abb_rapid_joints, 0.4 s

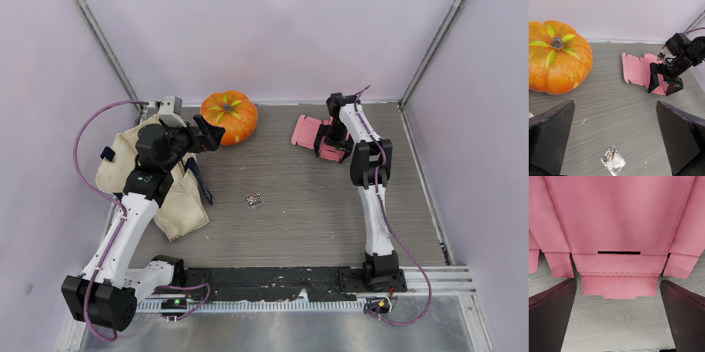R joints 8 151 139 -79 0 26, 463 -230 18, -1 0 -100, -32 -95 0, 88. L joints -12 60 58 -6 13 -21, 348 178 333, 89 -42 -15, -34 -86 39, 88. Camera -168 12 962, 50 1 -87, -1 -100 -2
T_ROB_R: MoveAbsJ [7.8,150.5,138.8,-78.8,0.1,26.2], vmax, fine, tool0;
T_ROB_R: g_MoveTo 87.6;
T_ROB_L: MoveAbsJ [-11.8,60.3,57.5,-5.5,12.7,-21.2], vmax, fine, tool0;
T_ROB_L: g_MoveTo 87.6;

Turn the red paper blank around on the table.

T_ROB_R: MoveAbsJ [7.8,150.5,138.8,-78.9,0.1,26.2], vmax, fine, tool0;
T_ROB_R: g_MoveTo 66.9;
